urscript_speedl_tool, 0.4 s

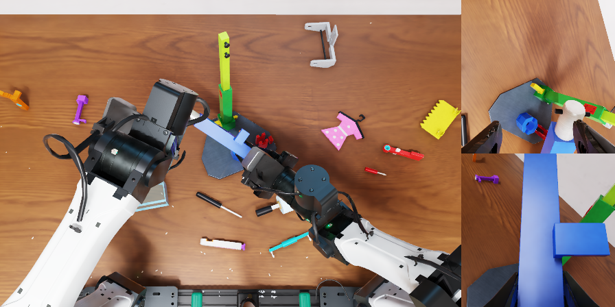R 29 741 265, -69 25 68, 57 -39 72, 26. L -121 645 279, -8 82 57, 42 -50 76, 48. Camera 909, 0 94 33, 100 0 0

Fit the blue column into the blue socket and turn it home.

speedl(in_tool([0.021, -0.010, 0.079, 0.11, 0.15, -0.16]), a=5) # right
rq_move(255) # right
speedl(in_tool([0.000, 0.000, 0.000, 0.00, 0.00, 0.00]), a=5) # left
rq_move(122) # left
